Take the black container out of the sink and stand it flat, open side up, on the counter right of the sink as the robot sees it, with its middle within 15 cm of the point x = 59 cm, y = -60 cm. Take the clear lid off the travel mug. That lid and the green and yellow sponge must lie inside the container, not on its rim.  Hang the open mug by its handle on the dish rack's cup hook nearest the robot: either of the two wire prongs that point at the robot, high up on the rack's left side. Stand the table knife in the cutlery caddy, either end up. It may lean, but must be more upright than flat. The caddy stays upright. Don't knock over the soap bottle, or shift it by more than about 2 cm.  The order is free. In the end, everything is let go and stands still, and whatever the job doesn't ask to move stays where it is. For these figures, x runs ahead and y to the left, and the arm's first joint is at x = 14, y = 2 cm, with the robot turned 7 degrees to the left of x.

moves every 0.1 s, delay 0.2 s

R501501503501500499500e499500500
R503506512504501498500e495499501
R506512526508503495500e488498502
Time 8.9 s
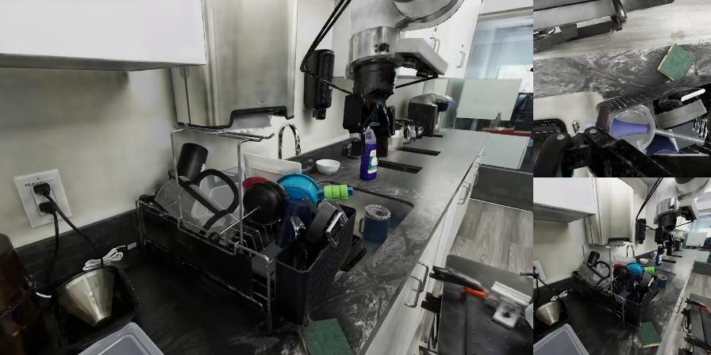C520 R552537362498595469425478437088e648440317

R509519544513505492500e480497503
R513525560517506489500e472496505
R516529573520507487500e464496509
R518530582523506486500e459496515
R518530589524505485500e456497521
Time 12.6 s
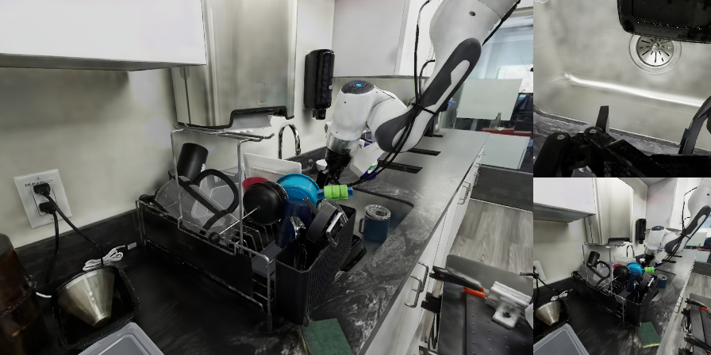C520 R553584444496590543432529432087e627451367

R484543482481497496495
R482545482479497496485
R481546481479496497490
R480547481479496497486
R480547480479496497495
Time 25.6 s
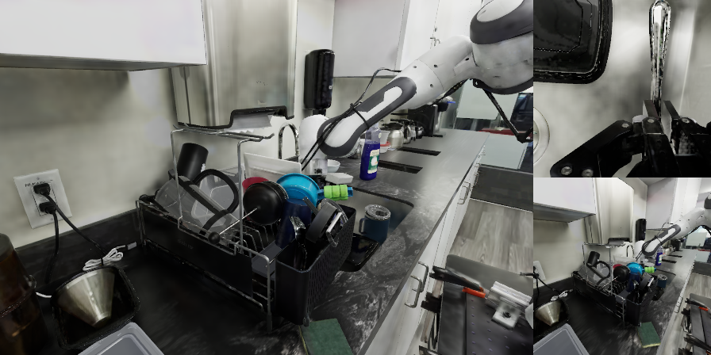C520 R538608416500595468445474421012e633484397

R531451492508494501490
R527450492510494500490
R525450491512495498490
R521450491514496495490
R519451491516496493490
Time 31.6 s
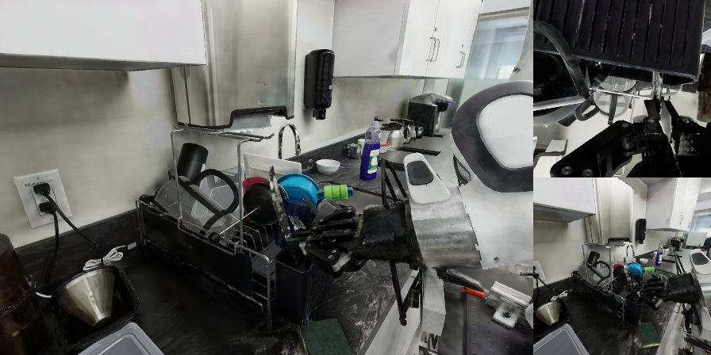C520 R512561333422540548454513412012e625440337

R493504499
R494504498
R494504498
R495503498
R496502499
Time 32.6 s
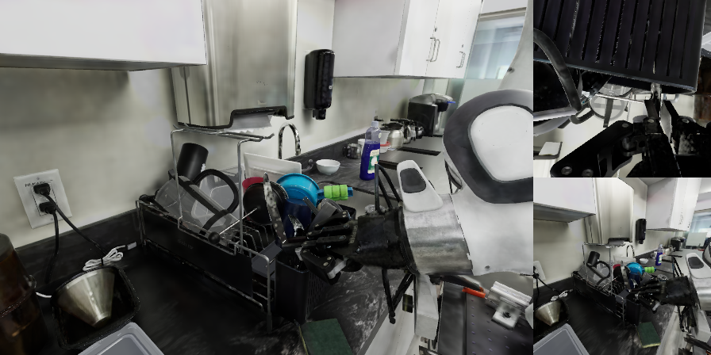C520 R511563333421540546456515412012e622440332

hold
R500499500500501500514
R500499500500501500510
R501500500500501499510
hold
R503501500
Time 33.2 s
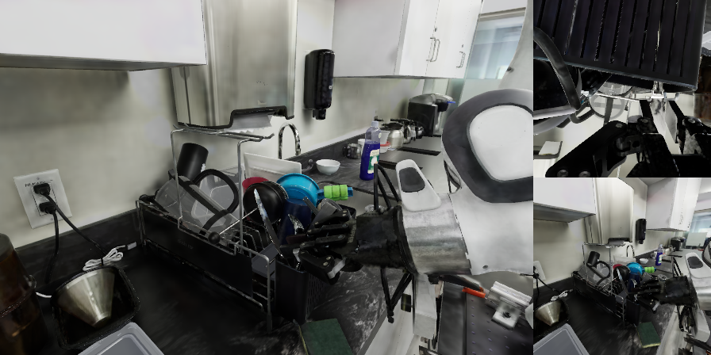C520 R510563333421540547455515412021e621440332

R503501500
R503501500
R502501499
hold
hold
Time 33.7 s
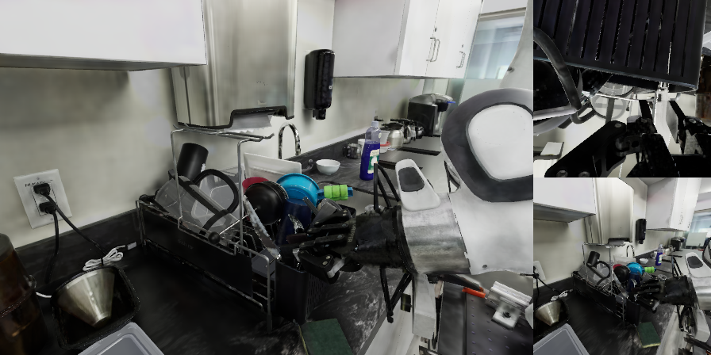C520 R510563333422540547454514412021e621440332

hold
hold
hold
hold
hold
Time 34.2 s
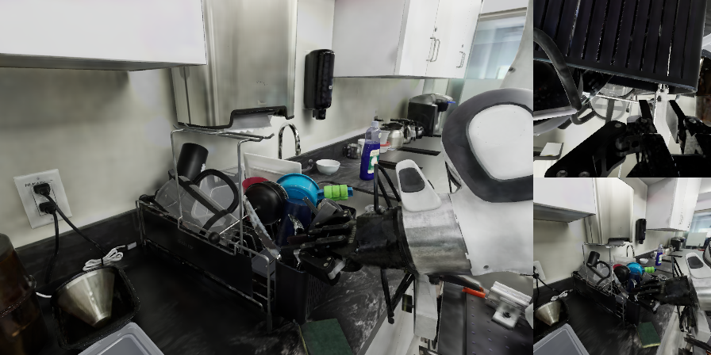C520 R511563333422541547455515412021e622440332

R508490495
R516481491
R523472493500501499500
R529465499501504497500
R526467518503509492500
R521471533504513487500
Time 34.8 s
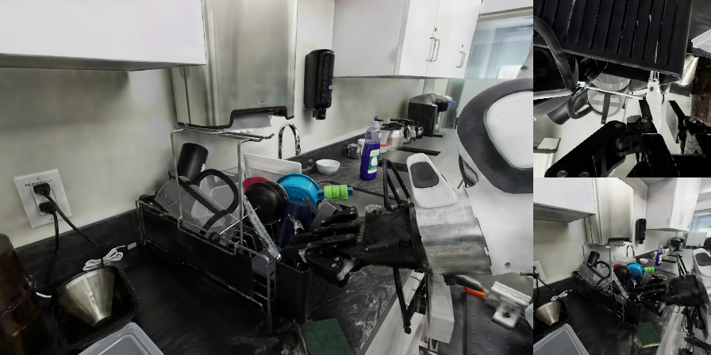C520 R513560330423542548455517412021e625440337

R515476545506516484500
R510479549507517482500
R506481550508518482500
R503482550509518481500
R504484550508519481500
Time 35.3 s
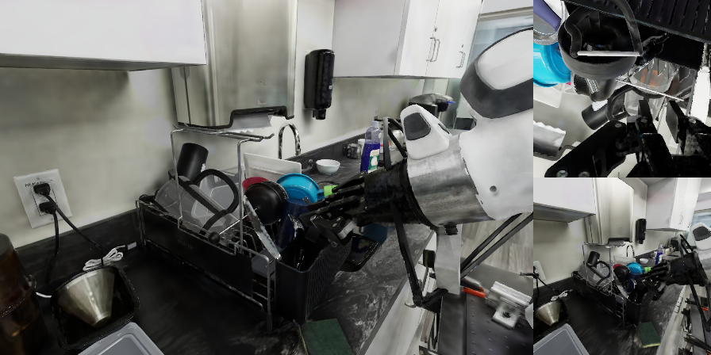C520 R519551340441552562445531422021e636442350

R505486551507520481500
R508489552504521481500
R510490552503522482500
R513491551501523483500
R515491550499524484500
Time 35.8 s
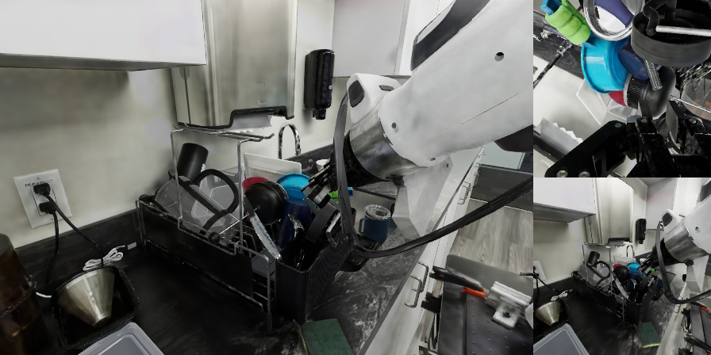C520 R523546356471561574439548437021e634442348

R518492547497524485500
R520493546495525486500
R522493544494525487500
R524494542493525488500
R525495540492525489500
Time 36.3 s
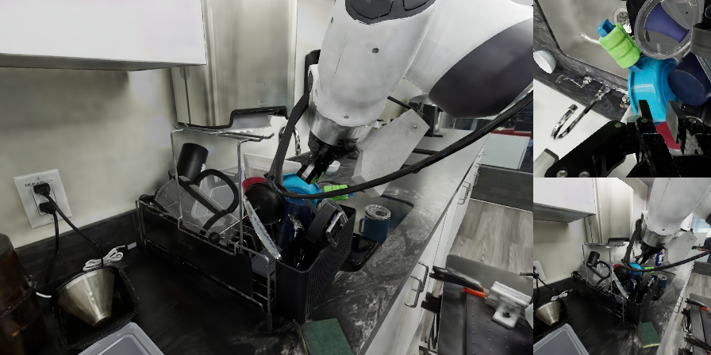C520 R529545370504570571433555450021e630441344

R527496539492525490500
R528498540491525492500e483499489
R529500541490525493500e483500490
R529504542489525496500
R528507541488524498500
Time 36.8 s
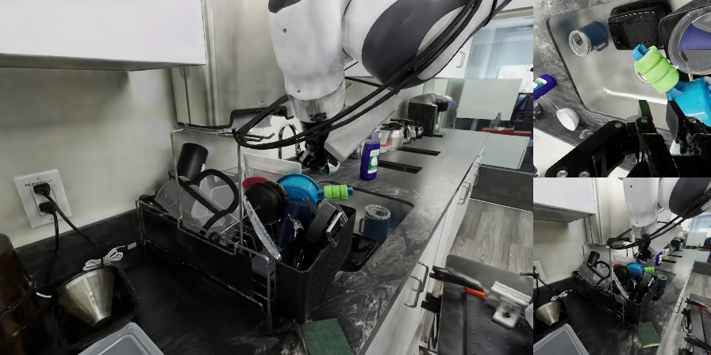C520 R538545382531579553426555461021e626441342

R525511541488522502500
R523516542489521506500
R521521542490520509495
R521524542490519511495
R519528541490517514491
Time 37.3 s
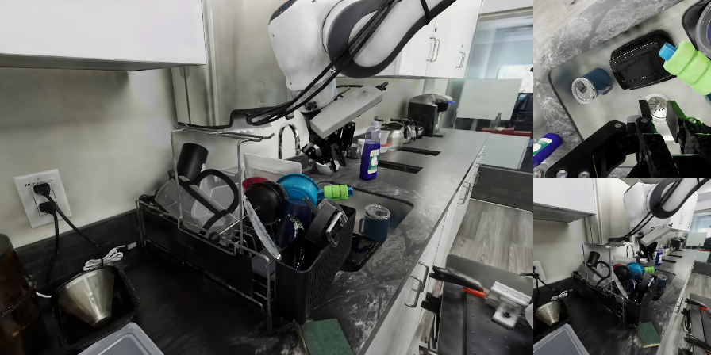C520 R546550395538589525415545473021e625441344

R518531540491516516495
R517535536491514518500
R516540530491513520500
R514543526490512522494
R513544524490512523494
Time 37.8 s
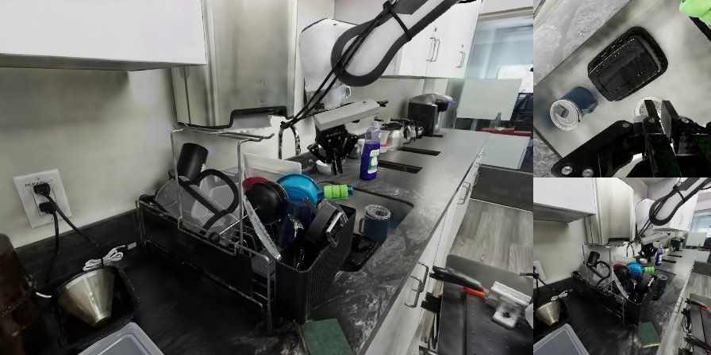C520 R550560411521597508403522487011e630443350

R512545523489511523500
R511545522490510523500
R513545521491509520495
R514546520492508517495
R517545518494507512500
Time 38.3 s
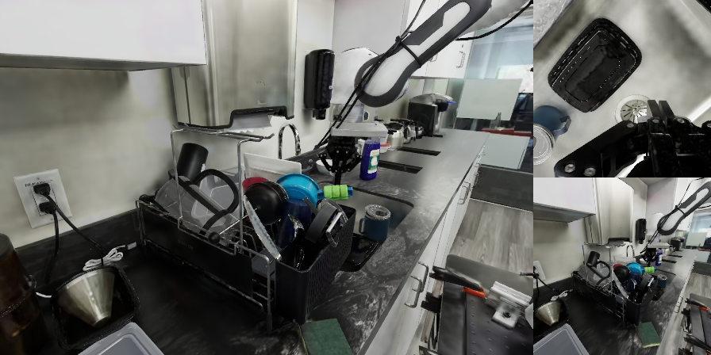C520 R554573424492600498400492500005e642449363

R518545517495506509500
R521544515497504504500
R523543515498503499500
R526540515500502494500
R529539515501501489500
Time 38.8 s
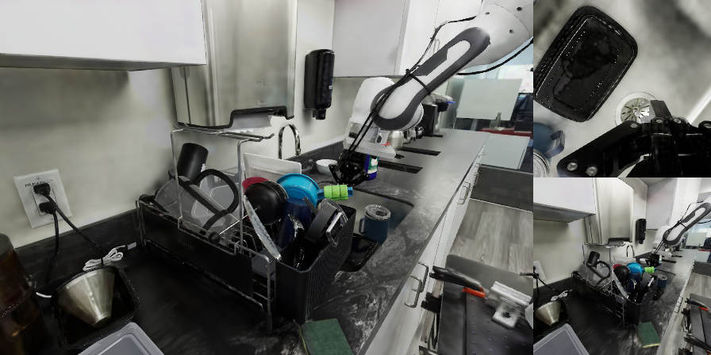C520 R562587433477597494403478510000e652459375

R533537514503501485500
R536535514504501481500
R539534513504501479500
R542533512504501477500
R544532513505502476500
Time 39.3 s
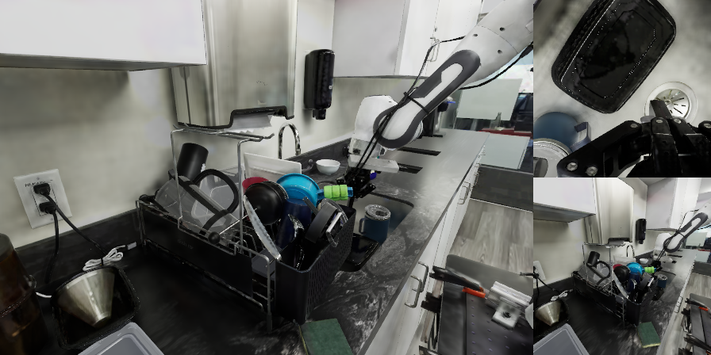C520 R572600439488599496401488509000e649463381

R545532513505502476500
R543531513505502477500
R539529511504502479500
R534526510504502482500
R525519506503502487500
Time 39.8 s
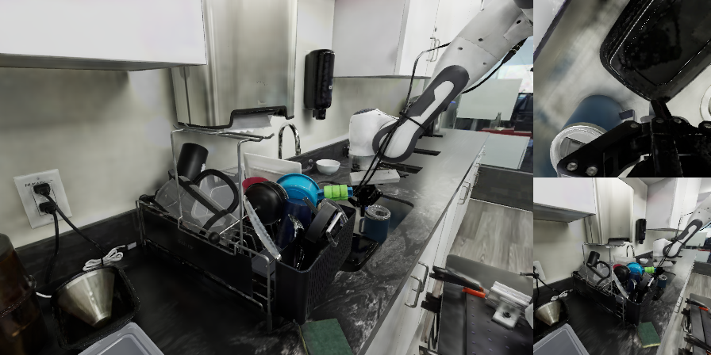C520 R585610444512599502401512508000e642465384

R522516505503502489500
R521514504503502489500
R521513504503502489500
R519513503502503490500
R517512503502503491500
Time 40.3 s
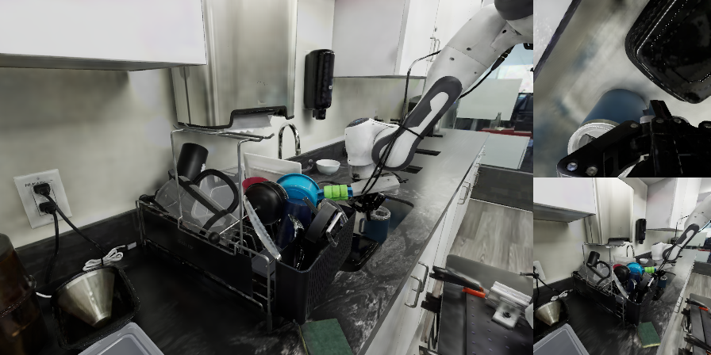C520 R592616447523597505403523508000e638469387

R517511503502502491500
R517511503503502491500
R517511502503502491500
R515510501502502493500
R513508500502502494500
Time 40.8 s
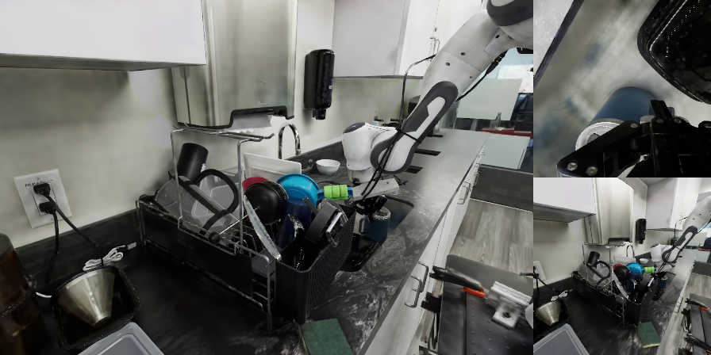C520 R595618448529595506405529508000e637470389

R511506500502502495500
R511505499502502495500
R510504499502502495500
R510504499502502495500
R508504499501502496500
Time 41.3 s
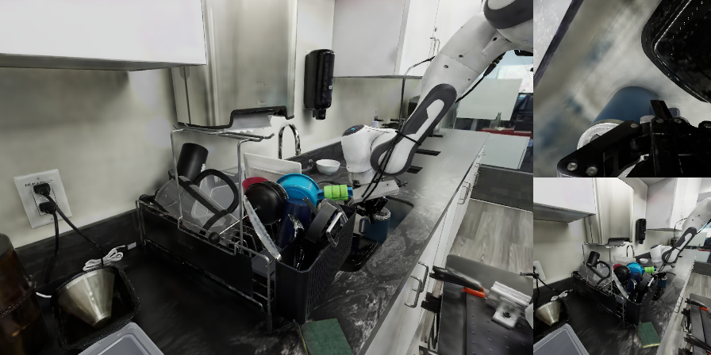C520 R596619449531595506405530509000e636471390

R505503499501501497500
R502502500
hold
hold
hold
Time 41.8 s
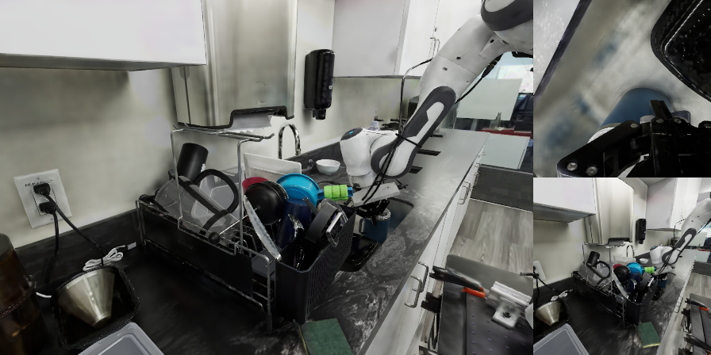C520 R598621448535593507407534511000e635472390

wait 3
R500511499
R500522498
R500532497
R498539497
R496538499
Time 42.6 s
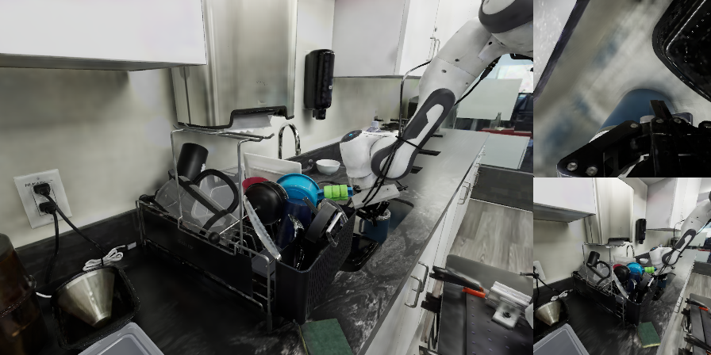C520 R599623448536593507407535510000e635474391

R495536501
R490528497500501503500
R486521493500501503500
R480513486498496505500
R477506481497491507500
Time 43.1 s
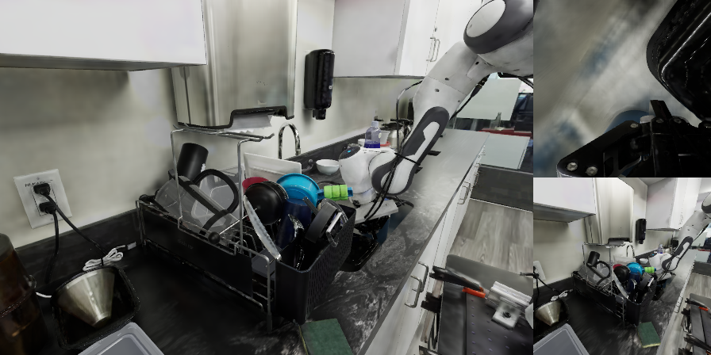C520 R600635446537593506407536510000e634482396

R477502479495486510500
R479499476492482512500
R483497476490479513514
R486495478489478514500e523492496
R488495480489477514500e525494496
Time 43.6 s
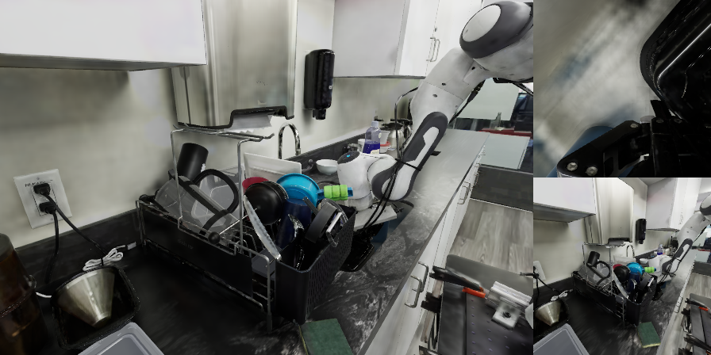C520 R592639441530595506405530498002e634484397

R488494481489477514491
R486493481489477514500
R484493481488478514500
R483495482488478514515
R482496484488478515515
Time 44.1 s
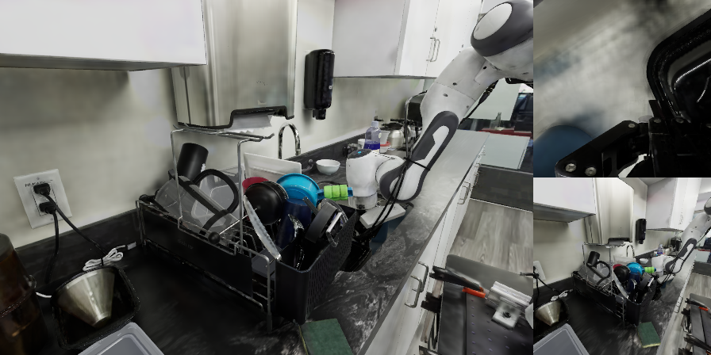C520 R588639437517599502406516469003e640484397

R479497486488478515518
R476498487488478516509
R471499491489478516512
R468500494489479515506
R474500498492485512505
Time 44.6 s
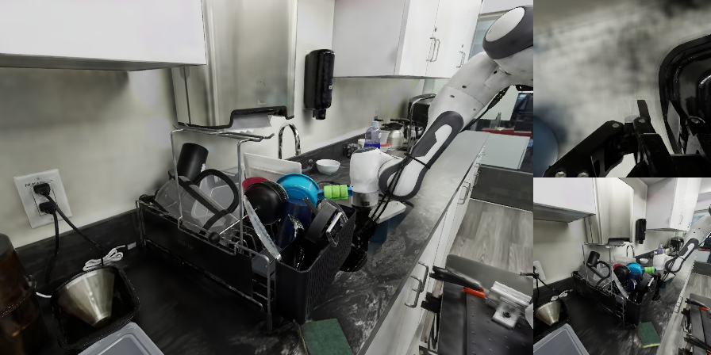C520 R583638432505600491417499444025e647487398

R476500500493489509505
R478499500494491508505
R479498500495492507500
R481497501496494506500
R484496501496495505500
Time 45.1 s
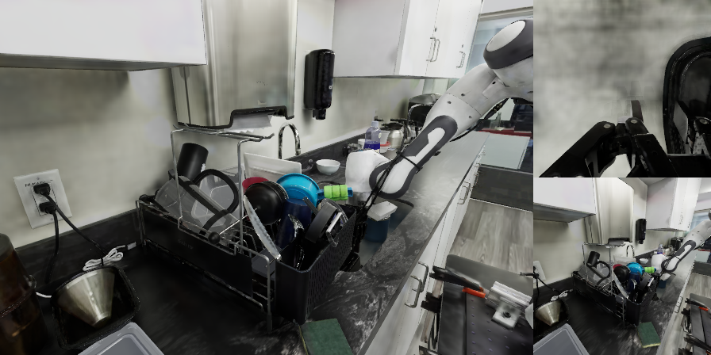C520 R575640431498599484429487431036e650494400

R486496498497496505500
R487496495497497504500
R487496492498498504500
R488495492498499503500
R490495493498499503500
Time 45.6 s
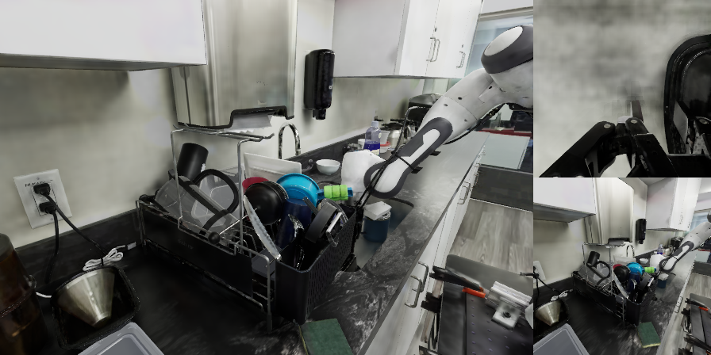C520 R571640431496598482432484428036e650497401

R492494495498499502500
R493494496
R493494496
R493494496
R493494496
